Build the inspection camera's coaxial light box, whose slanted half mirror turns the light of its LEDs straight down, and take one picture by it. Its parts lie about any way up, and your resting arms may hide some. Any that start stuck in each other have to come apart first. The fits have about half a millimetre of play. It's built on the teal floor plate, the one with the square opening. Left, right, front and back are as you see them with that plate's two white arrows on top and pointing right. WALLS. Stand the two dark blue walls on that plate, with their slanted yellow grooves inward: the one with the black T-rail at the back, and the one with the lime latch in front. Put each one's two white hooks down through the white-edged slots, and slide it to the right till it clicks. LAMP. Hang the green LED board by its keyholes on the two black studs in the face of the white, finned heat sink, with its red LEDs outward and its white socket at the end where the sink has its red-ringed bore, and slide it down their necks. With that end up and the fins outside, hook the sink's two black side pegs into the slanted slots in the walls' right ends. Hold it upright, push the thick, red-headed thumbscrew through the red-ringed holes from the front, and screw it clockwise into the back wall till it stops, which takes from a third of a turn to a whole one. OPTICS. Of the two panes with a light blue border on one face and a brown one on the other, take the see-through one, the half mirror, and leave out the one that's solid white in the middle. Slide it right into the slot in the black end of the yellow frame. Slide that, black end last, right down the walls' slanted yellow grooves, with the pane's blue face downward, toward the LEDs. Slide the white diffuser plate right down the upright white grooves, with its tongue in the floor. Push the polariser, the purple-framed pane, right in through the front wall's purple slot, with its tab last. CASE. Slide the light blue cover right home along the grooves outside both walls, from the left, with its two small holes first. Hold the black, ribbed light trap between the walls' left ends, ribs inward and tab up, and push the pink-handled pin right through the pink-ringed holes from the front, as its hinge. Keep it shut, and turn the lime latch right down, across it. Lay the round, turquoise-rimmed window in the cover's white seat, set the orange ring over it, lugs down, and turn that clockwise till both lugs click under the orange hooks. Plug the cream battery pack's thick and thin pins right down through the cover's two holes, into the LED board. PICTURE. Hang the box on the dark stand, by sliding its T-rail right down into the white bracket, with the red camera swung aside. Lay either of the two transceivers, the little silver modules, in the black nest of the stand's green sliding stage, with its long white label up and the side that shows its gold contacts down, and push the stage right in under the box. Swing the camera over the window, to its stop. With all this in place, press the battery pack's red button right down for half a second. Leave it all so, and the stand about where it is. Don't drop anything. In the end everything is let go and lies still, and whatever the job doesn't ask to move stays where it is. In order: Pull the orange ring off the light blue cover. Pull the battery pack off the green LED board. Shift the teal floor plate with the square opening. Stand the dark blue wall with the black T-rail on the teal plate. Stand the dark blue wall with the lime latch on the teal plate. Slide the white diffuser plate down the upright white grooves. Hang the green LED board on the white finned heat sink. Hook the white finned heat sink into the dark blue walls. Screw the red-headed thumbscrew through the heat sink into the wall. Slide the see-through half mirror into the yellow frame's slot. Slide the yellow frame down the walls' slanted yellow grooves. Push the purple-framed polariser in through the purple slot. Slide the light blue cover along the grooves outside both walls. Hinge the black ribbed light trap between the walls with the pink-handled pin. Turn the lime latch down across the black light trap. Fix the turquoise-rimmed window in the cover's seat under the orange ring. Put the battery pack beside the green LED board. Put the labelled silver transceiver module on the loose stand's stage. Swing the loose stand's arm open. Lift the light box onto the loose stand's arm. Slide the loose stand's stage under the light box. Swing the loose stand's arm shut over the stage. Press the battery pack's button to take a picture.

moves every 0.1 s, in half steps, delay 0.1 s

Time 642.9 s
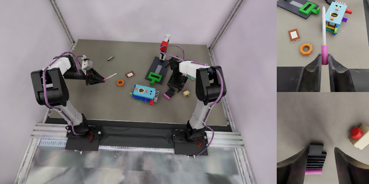C561 R567715374521598506583486446052 L454677370597523510511494401013

R475466555490498541500
R475468557490500541500
R477470557490500541500
R477470557490500539500
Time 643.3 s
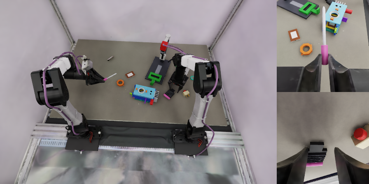C561 R566715374506599486583487446052 L454677370597523510511494401013

R479472555490500539500
R480472551490500539500
R482472549501500530500
R486470549511500522500
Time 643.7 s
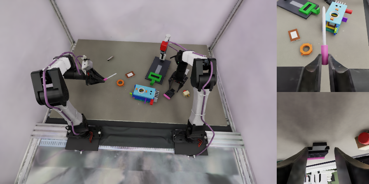C561 R565716375492594468584488447052 L454677370597523510511494401013

R486470549521498515500
R487470557529498511500
R489476563530500509500
R491478564532500508500
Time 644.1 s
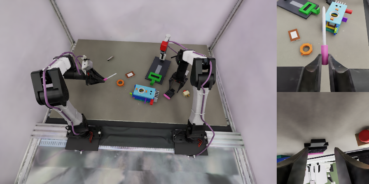C561 R565714373489593464584489447052 L454677370597523510511494401013

R493480560530500507500
R494486550526500505500
R498490536520500503500
R499490526516502501500
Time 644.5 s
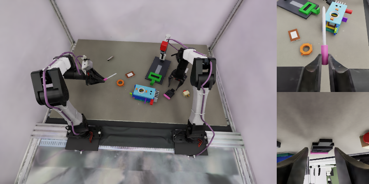C561 R564713378487595471585496447052 L454677370597523510511494401013

R501488516510502500500
R502492510506502500500
R502498502
R502502498
